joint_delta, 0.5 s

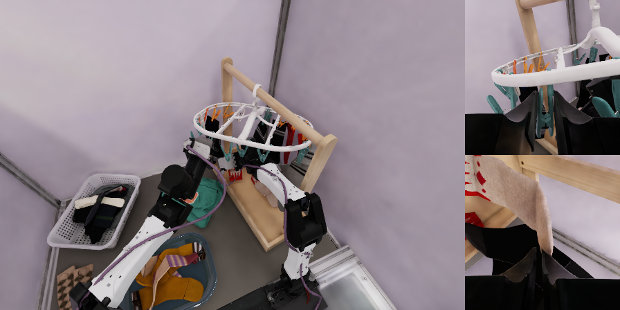R joints 1 100 86 -22 -1 -91, 521 -336 220, 79 2 -61, 61 2 79, 4. L joints -52 115 117 17 -9 16, 410 -155 468, 70 -64 32, -61 -77 -20, 17. Camera -59 -41 916, 63 -26 -73, -38 -92 0

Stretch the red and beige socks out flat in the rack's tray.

R499486473515497499496 L500500500500500500495
